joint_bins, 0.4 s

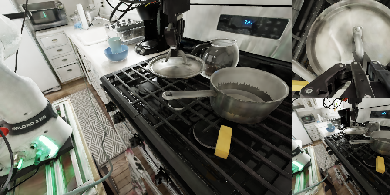R joints -21 -7 6 -135 0 128 46, 464 -124 202, -2 -1 -100, 86 51 -3, 12. Camera 147 -471 385, 37 69 -62, 83 -55 -11

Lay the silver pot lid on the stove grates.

128 145 130 116 125 158 132 1
